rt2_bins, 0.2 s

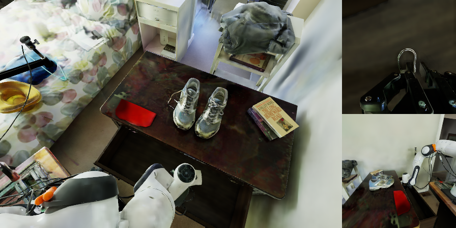R 476 -292 -273, 0 0 -100, 6 100 0, 22. Camera 378 -298 709, 35 30 -89, 66 -75 1

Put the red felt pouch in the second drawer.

0 127 134 160 128 128 128 194
